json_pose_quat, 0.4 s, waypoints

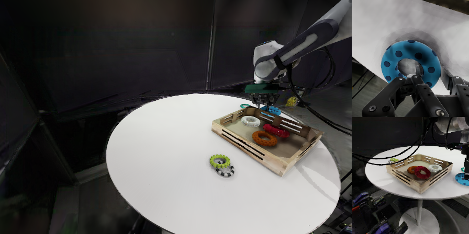R 655 -210 17, -13 -20 -97, 94 30 -18, 38. Camera 283 553 379, 77 -41 -49, -49 -87 -4
{"arm": {"position": [0.655, -0.210, 0.017], "rotation": [0.007, 0.581, 0.805, -0.117], "gripper": 0.038}}

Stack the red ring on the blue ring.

{"arm": {"position": [0.654, -0.210, 0.016], "rotation": [0.002, 0.581, 0.806, -0.113], "gripper": 0.050}}
